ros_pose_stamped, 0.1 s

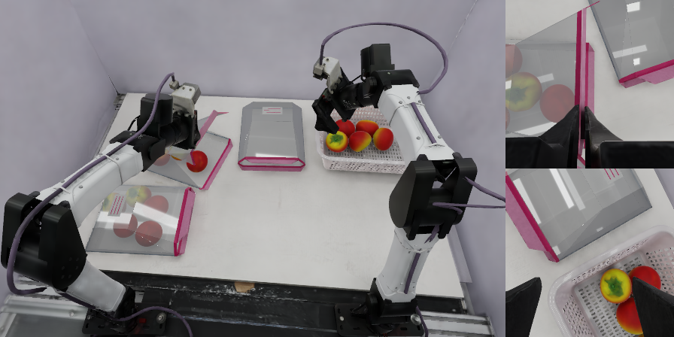R 480 -206 225, 48 58 -66, 84 -53 15, 89. L 434 148 196, 78 -33 -53, -36 -93 6, 5. Camera -129 -27 838, 57 3 -82, 1 -100 -3
right_pose: {position: {x: 0.4800, y: -0.2057, z: 0.2251}, orientation: {x: -0.782, y: -0.467, z: -0.390, w: 0.137}}
right_gripper: {position: 0.0888}
left_pose: {position: {x: 0.4340, y: 0.1481, z: 0.1964}, orientation: {x: 0.863, y: -0.149, z: 0.469, w: 0.113}}
left_gripper: {position: 0.0047}

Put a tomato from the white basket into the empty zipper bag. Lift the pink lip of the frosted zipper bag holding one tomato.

right_pose: {position: {x: 0.4895, y: -0.2654, z: 0.1852}, orientation: {x: -0.815, y: -0.456, z: -0.341, w: 0.106}}
right_gripper: {position: 0.0893}
left_pose: {position: {x: 0.4408, y: 0.1422, z: 0.1783}, orientation: {x: 0.849, y: -0.192, z: 0.491, w: 0.034}}
left_gripper: {position: 0.0000}
